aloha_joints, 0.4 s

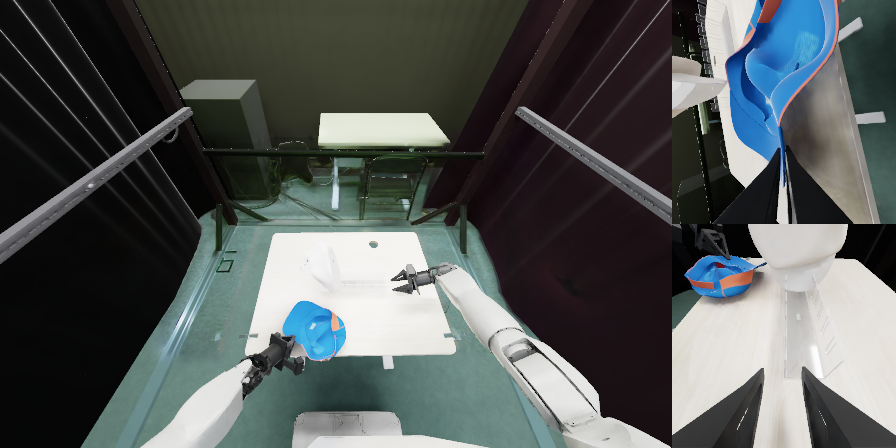R joints -24 -24 27 43 -6 26 77, 577 -194 74, 0 89 -46, 100 1 0, 39. L joints -20 45 -29 -99 -52 -1 11, 377 212 54, 62 -44 -65, -64 20 -74, 5. Torso joints -170. Base. Camera 158 59 913, 68 -1 -74, -1 -100 0
[-0.344, 0.779, -0.503, -1.725, -0.902, -0.020, 0.183, 0.06, -0.426, -0.426, 0.476, 0.751, -0.098, 0.453, 1.342, 0.44, -0.170, 0.000, 0.000, 0.000]

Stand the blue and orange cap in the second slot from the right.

[-0.441, 0.714, -0.502, -1.816, -0.729, -0.084, 0.120, 0.00, -0.426, -0.426, 0.476, 0.751, -0.098, 0.453, 1.342, 0.45, -0.170, 0.000, 0.000, 0.000]
